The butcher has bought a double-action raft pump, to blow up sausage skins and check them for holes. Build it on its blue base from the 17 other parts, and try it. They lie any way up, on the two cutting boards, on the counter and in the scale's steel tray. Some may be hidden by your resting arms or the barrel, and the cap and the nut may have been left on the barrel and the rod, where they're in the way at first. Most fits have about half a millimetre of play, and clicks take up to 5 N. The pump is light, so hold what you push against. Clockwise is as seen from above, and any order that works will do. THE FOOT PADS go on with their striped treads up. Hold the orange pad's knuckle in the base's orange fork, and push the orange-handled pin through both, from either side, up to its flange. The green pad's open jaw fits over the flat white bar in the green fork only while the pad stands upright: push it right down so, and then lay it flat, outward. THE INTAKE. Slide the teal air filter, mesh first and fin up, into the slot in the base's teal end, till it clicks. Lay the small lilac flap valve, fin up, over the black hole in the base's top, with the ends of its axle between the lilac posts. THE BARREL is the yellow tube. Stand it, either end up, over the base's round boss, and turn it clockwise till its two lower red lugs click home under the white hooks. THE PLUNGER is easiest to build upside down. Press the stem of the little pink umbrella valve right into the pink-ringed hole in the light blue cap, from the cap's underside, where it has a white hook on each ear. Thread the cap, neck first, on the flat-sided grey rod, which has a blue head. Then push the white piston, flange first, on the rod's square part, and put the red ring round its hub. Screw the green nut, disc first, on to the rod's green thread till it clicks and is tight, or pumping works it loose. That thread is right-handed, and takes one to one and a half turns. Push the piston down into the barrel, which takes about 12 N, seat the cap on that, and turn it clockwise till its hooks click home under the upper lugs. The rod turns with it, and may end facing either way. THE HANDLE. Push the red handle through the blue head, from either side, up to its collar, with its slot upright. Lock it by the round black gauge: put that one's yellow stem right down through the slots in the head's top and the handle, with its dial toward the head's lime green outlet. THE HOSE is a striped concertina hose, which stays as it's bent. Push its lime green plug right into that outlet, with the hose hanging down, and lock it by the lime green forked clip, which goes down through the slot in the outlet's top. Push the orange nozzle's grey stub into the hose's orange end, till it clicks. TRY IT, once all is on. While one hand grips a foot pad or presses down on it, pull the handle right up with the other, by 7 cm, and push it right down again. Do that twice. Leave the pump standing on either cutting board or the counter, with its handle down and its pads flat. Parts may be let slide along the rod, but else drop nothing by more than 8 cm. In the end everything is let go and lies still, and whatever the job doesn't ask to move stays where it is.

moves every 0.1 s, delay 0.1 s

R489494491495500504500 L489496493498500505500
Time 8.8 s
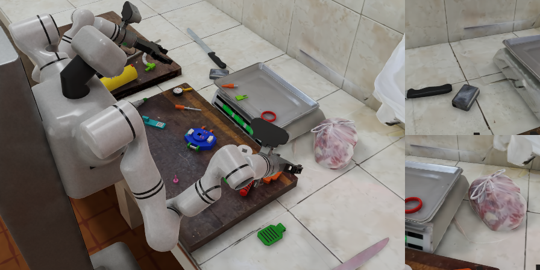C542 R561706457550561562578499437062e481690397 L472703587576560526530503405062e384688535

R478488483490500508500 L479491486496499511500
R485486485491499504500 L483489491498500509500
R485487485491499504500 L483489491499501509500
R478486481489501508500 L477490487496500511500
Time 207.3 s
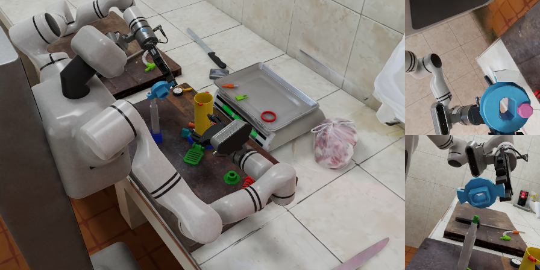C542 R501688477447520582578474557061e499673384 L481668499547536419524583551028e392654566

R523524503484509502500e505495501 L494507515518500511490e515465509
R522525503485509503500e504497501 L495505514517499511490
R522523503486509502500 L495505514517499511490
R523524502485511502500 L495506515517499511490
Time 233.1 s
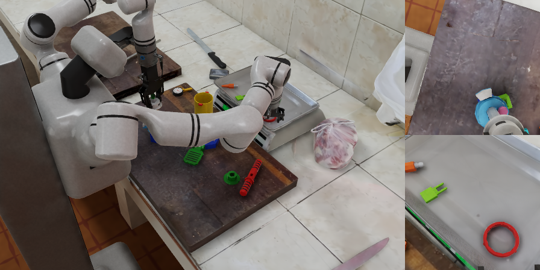C542 R555712511511587548597501477059e521646423 L465698513503600499561499579039e434623556

L500500500500499499509
L500500500500500500507
hold
hold
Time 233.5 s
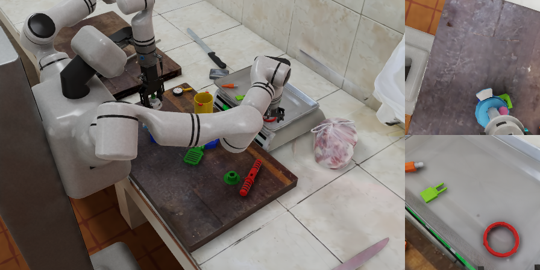C542 R555712511511587548597501477059e521646423 L465698512504600499561499579048e434623556

hold
L500486500
L500476500
L501475500
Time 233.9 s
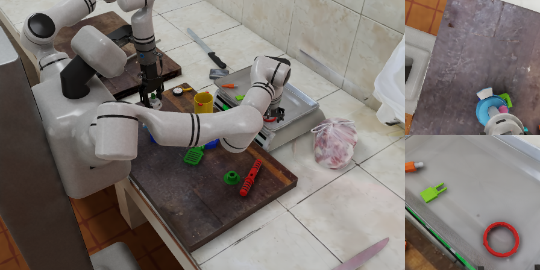C542 R555712511511587548597501477059e521646423 L465695512504600499561499580048e434621556

L504481498
L506485497
L507488496
L505490496
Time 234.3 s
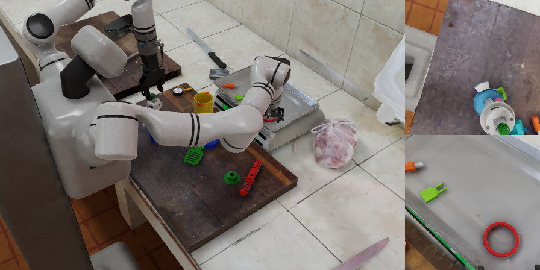C542 R555712511511587548597501477059e521646423 L466687511504600499560498580048e435617554

L504492496
L503494497
L503494497
L502494497
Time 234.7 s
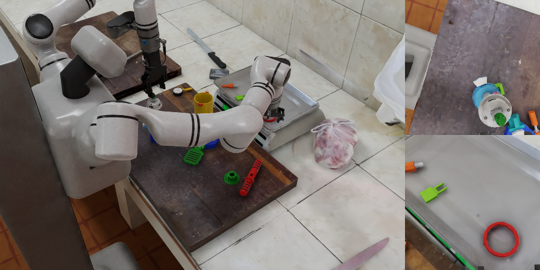C542 R555712511511587548597501477059e521646423 L468684510504600499560498580048e436615552

L502494497
L501496498
L501498499
L500500499
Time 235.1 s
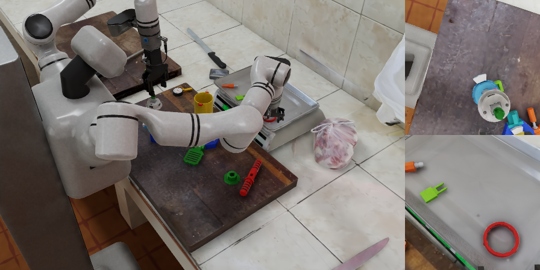C542 R555712511511587548597501477059e521646423 L469683510504600499560498580048e437614551

hold
hold
R497496501500507500500 L496500514
R494493502500515500500 L494500529
R493497503500514499500 L492500539
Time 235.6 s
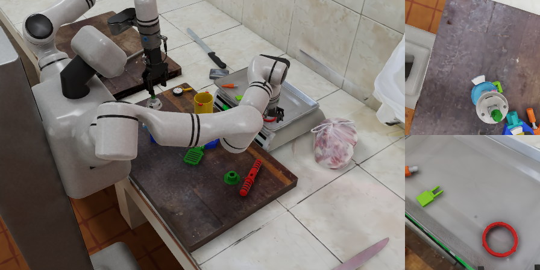C542 R554711511514587548595502468059e521646423 L468682513504600499562499579048e435614553

R495504501499512498500 L492500539
R495506500499510499500 L493501534
R496503501500504499500 L493501534
L494500533
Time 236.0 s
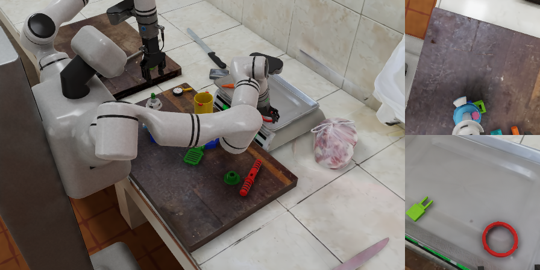C542 R552712512523587544588501453059e521647423 L466683526504600499562499579048e426616560

L494500530
L496500521e484495506
L497500517e486494504
L497499515
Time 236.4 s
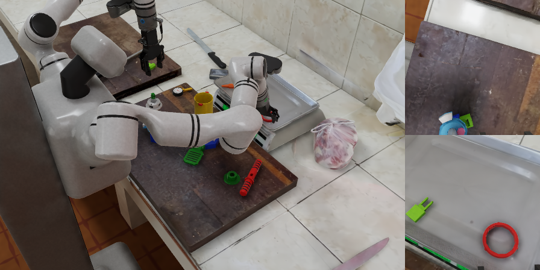C542 R552712512523587544588500452059e521647423 L464683537504600499561498579048e419616563

L497500513
L497501511
L498500510
L499500509
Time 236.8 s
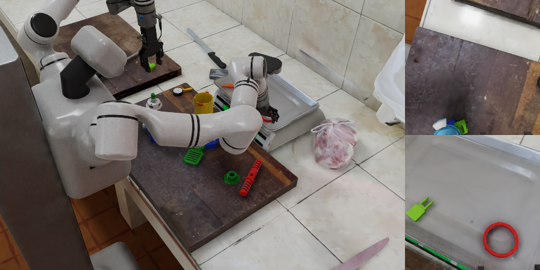C542 R552712512523587544588500453059e521647423 L463683541504600499561499579048e416615564

L499500508
L498500508
L498500508e493494501
L499500505e495494500
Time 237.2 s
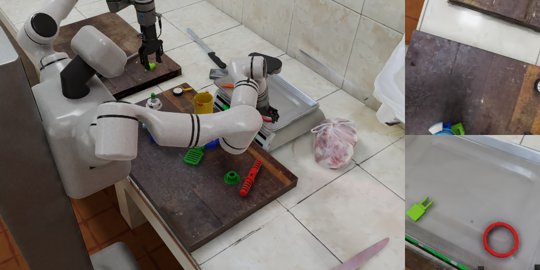C542 R552712512523587544588500453059e521647423 L463683544504600499561499579048e415615565

L500499502
hold
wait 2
R506502512
R510503521
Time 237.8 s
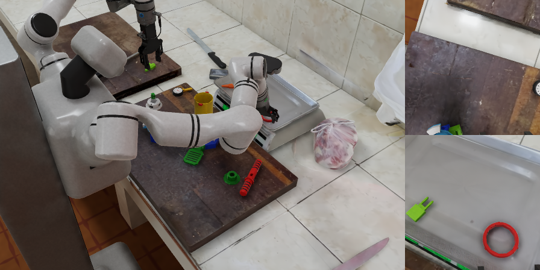C542 R553712512524587544588500452059e520647424 L462683545504600499561498580048e413614565

R509502524
R503501514
R502505510
R504508509
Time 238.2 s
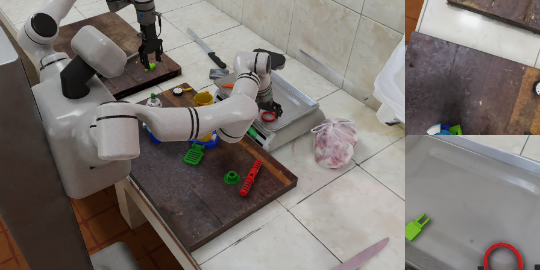C542 R556713519524587544588500453059e519646432 L462683545504600499560498580048e413614565

R503509509
R502507508
R501505506
R501504504
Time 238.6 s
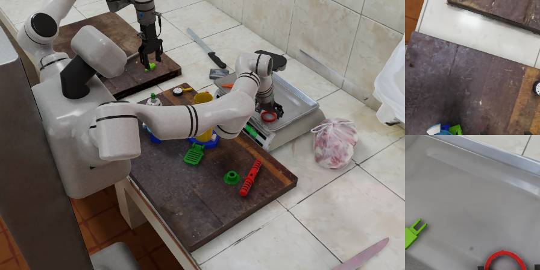C542 R558716522524587544588500452059e517647436 L462683545504600499561498580048e413614565

R500505504
R501506504
R501506504
R500504503
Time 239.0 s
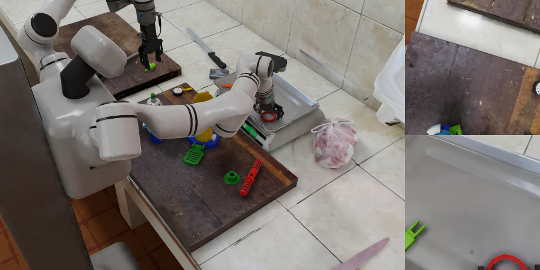C542 R558719523524587544588500452059e516648437 L462683545504600499561499580048e413614565

R499502502499501500476
R500501501499500500476 Le498495499
R500500501500500500485 Le498495499
R500500500500500501487
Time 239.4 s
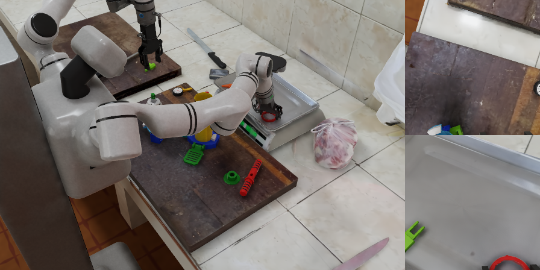C542 R558719524524587543588500452050e516648439 L462683545504600499561499580048e413613565

R499500500500500500487
R500500500500501500487
hold
hold
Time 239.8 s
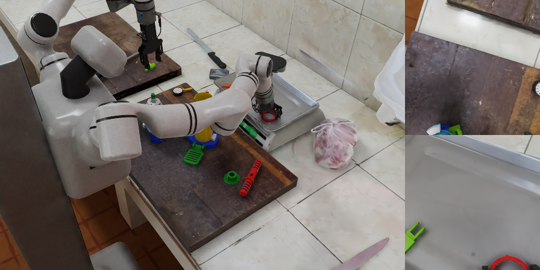C542 R558719524524587543588500452050e516648439 L462683545504600499561498580048e413613565

hold
hold
hold
R497483499500499500490
R495466499500498500490
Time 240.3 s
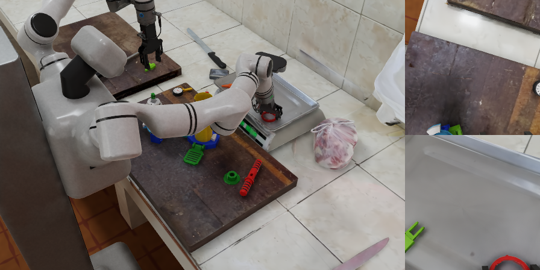C542 R558719523524587543588500452050e516647439 L462683545504600499560499580048e413613565

R487452498499494500490
R479450494498490500490
R473450493498488500490
R472452492497488499490
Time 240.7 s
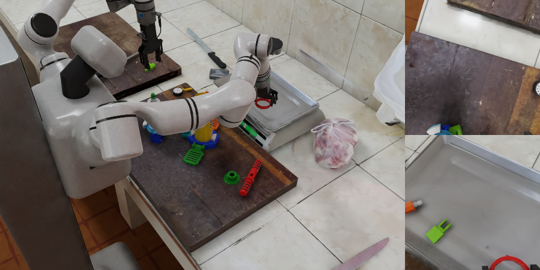C542 R550702522518588543592500461050e518639436 L462683545504600499561499580048e413613565

R466457491497485499490
R461461490498483500490
R463473489498485500490
R467482490498486500490
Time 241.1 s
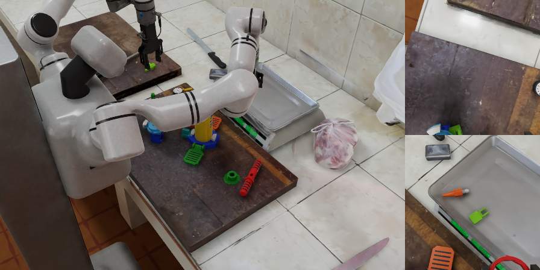C542 R535686518508590542598500482050e520631434 L462683545504600499561499580048e413613565

R470488491499487500490e500500499
R470491492500488500490e501504498
R467497490499486501490
R470499491499487501490
